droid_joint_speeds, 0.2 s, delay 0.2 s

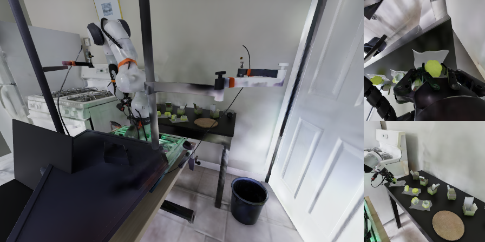R joints 87 29 -32 -136 -52 152 136, 361 336 23, 50 -30 -81, 50 86 -1, 51. Camera -618 -512 446, 85 37 -38, 40 -92 0

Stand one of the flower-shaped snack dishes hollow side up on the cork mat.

[-0.02, 0.00, 0.02, 0.00, -0.01, 0.00, 0.00, 0.87]
